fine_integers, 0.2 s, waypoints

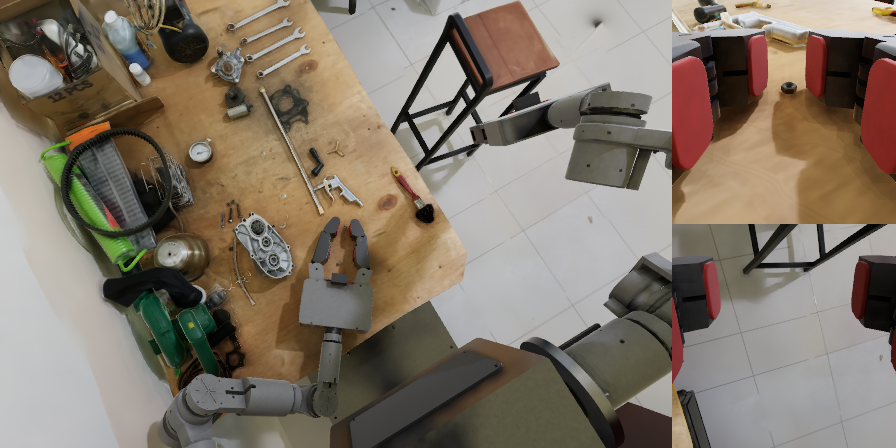R 439 -497 227, 26 -30 -92, -23 -94 24, 106. L 442 -80 22, 78 -57 -26, -60 -80 -5, 38. Camera 292 40 1056, 15 -9 -98, -49 -87 1
43856,-49701,22664,28153,-2824,4259,10582,44199,-8021,2250,21201,-7514,16574,3847

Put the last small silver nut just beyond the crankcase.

43891,-49771,22702,28134,-2780,4283,10600,43951,-7885,2252,21255,-7524,16520,3821
